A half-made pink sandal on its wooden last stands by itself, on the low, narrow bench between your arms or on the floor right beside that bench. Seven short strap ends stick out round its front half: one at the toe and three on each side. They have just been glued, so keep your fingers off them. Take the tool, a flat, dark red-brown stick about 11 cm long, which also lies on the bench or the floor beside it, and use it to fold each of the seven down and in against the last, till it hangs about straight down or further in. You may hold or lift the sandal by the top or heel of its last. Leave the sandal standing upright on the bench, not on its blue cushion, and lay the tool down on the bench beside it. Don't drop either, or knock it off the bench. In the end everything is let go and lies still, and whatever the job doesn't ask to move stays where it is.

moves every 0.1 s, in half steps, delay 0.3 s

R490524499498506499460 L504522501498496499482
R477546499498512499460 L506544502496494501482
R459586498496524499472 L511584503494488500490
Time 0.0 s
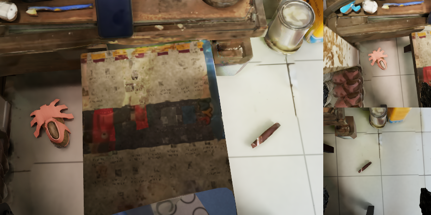C571 R591642320498589546600502499094 L406639322502587550600500496094

R448600501501534498492 L515602505498482501500
R446610507505544497500 L516610509501476502500
R452612515507550496500 L513608519503472503500
R454612522509554497500 L511606526505470504500
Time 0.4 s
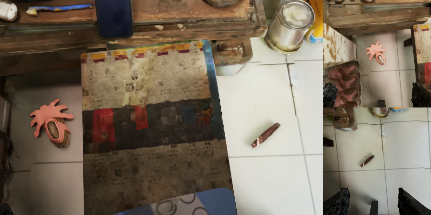C571 R584657317499593537600503495048 L409654321502591541600498498077

R455612526511556497500 L508608530506470502500
R456614527513556500500 L508610528508470502500
R458624527510556501500 L508612530508470502500
R463632526508554500500 L508616530506472502500
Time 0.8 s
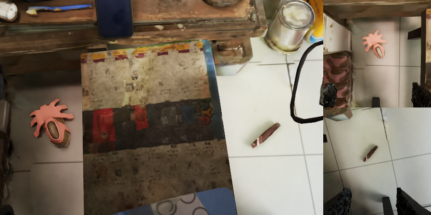C571 R574679315508595531598499478048 L412676320498594535600500508077

R465634527508550500500 L505622531504472501500
R469636526510546501500 L503624530504472501500
R474638525511542503500 L503624530504474499500
R480640523513540504500 L503622530506476500500
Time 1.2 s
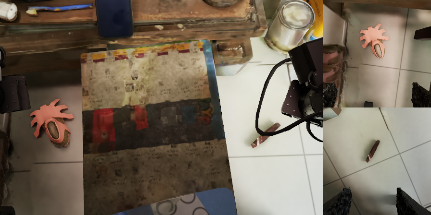C571 R567703315515596525591497458048 L415697320494595530598501519077

R484642524513536504500 L501622530506476500500
R488644526513532504500 L501624530508478500500
R491644529513528504500 L500624529508480500500
R492644527513526504500 L500626527508480500500
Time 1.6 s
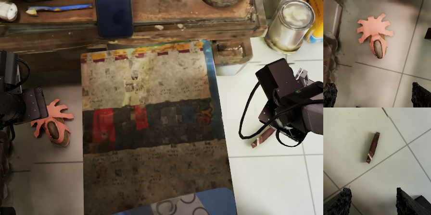C571 R564727314519596519581495442048 L416720320492597524596501528077

R492644525513526504500 L500624529508482500500
R492636525513524504500 L500616529511482499500
R488624532513522506500 L498608527510484501500
R483592541515518507500 L498580529512486502500
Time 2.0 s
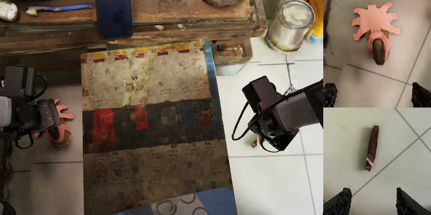C571 R564753314521596515574494432048 L416743320491598519593502536077

R484568539513516506500 L496558532512488502500
R490536526510510503500 L497526537512492502500
R496520513506508502500 L498508533512494502500
R499508502 L496502520508496502500
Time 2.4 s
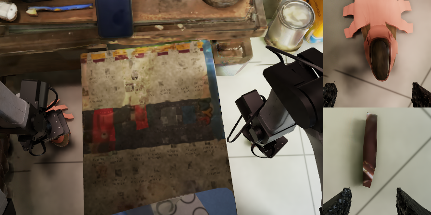C571 R563770316521596516568497426048 L416759318490598517591502542077

R503508497 L495504509
R504508493 L495504503
R505508491 L496506499
R504508493 L496504499
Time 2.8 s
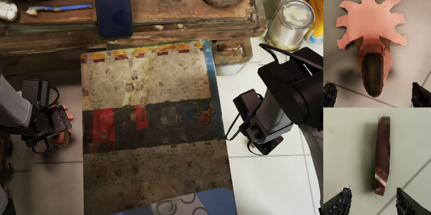C571 R562772319520596519566502425048 L416759323491597523590499543077

R504504495 L496504499
hold
hold
hold
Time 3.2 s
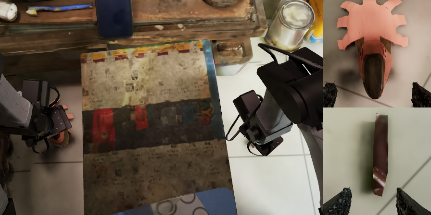C571 R562773318520596518565501424048 L416760323490597522590499544077

hold
hold
R503516497 L501520498490500497500
R506532495 L501538496483500493500
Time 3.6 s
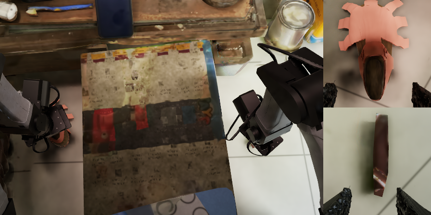C571 R562773318520596519565501424048 L415760323489597522590500544077

R506532495 L502538494483500493500
R506530500 L503536484478502489500
R500526513506498502500 L502530480475502486500
R498526520508498502500 L501530482474500484500
R499518518508498502500 L503520478479502485500
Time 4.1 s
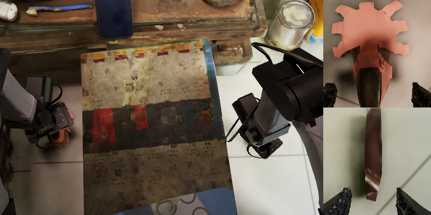C571 R564778315522596514565497424048 L416765325489598519590502544077

R501514517506498502500 L504518472479504485500
R501514517506498502500 L507516471479504487500
R501516517506496502500 L505518476479504485500
R502518513506496502500 L504518478479504485500
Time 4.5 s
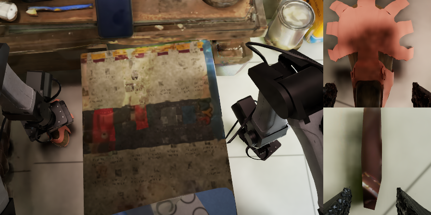C571 R563781316522596515565497424048 L415768326492599512589502545077

R505518512504496501500 L505518476479504485500
R504514514506496502500 L506516473481504488500
R502508515506496502500 L507510471483504488500
R504506516 L507504471486504490500
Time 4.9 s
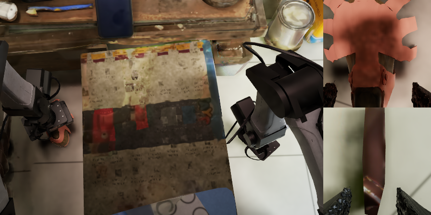C571 R563784316522596516565498424048 L415771327495600506589502545077

R505506512 L506502475488502490500
R505506512 L505502476490502491500
R505506512 L504502478490502491500
R505506512 L503502482492502491500
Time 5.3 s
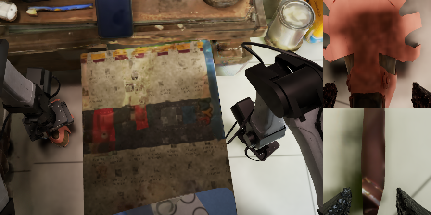C571 R563784316522596516565497424048 L415772326496600503589502545077

R503506509 L504502487495502494500
R504506507 L504500493
R503506505 L503500497
R503506505
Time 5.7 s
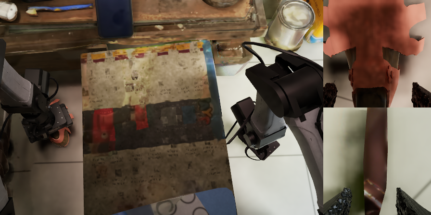C571 R563785317521596517566498425048 L415772324499600500590501544077

R503506505
R502506501
R502506499
R502506499
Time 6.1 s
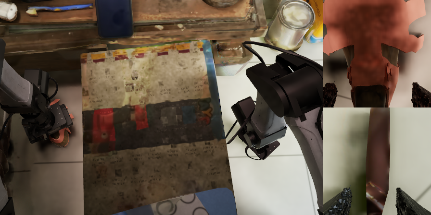C571 R564785318521596518566499425048 L416772323500600500590500544077

R501506498
R501506498
R501506496
R501506496
R501506496
R501506496
R501506496
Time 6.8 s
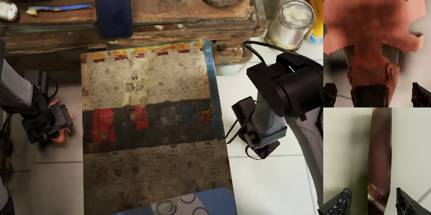C571 R564785318521596518566500425048 L416772323500600499590500544077

R501506496
R501506496498500499460 L499500502500500500460
R501506496498500499460 L499500502500500500460
R505504489496500499472 L499500502500500500460
R508504481492500500491 L499500502500500500461
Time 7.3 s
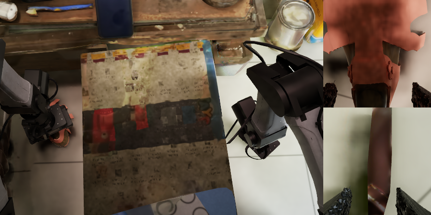C571 R563785320520596520566502425028 L416772323500600499590500544058

R506504481492500498491 L499500502500500500461
R506504481492500498491 L499500502500500500462
R508504481494500500492
R506504481494500498491
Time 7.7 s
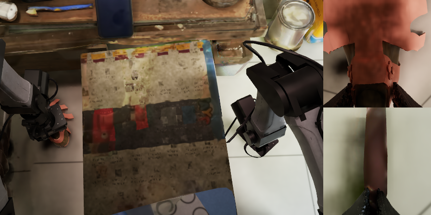C571 R563785321520596521566503425009 L416772323500600499590500544040

R506504481494500498492
R506504481494500500491
R508504481494500498492
R506504481494500498492
R506504481494500498492
R506504481494500498492
R506504481494500500492
R506504481494500498492
R506504481494500498492
R505504483494500500492
R506504481494500498492
R506504481494500498492
R506478481494498498492 L500476500
R506452481494496498492 L500452500500504500490
R504400487494480498492 L501406496500518500490
R499350498498464501492 L502362494502532501490
R484314526505448506492 L502332501506546500490
R476310539508436507492 L502328499506554500490
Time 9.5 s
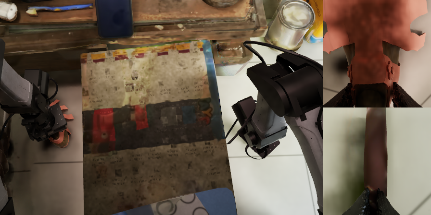C571 R565782315522596516568497427009 L416770321500600496591501542040

R480322525505428506492 L503338484502562501490
R487332502498424501492 L503348463496566501490
R493338489494422498492 L504352453491570502490
R492338485494420498492 L506352454491572502490
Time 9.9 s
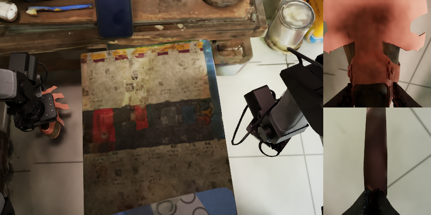C571 R564754320515595526584501446009 L415744325500600503598499521040

R489346480494418500492 L507350464494572500490
R485350479492418500492 L509348478498572499490
R474360490494418500492 L516356482501574498490
R463366499497418503492 L522366477501574498490
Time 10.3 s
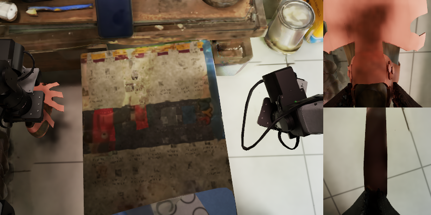C571 R564730320507595529598500478009 L415724319500600498599500490040

R453382503501418504492 L530384471501574498490
R448394501500418506492 L534396471501572498490
R437412502502418507492 L541412475501572498490
R426420509505418510492 L548422481503570497490
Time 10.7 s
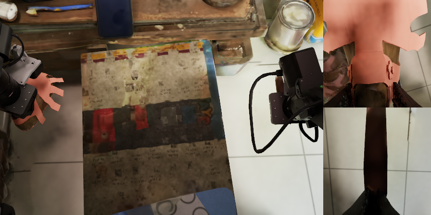C571 R562713320499597526599497515009 L417705318499600498590500457040

R414438514507418511492 L555438483505570497490
R404456515507418511492 L559450484506570495490
R397472515505418510492 L564462488507568496490
R394476518507420512492 L567470493508568494490
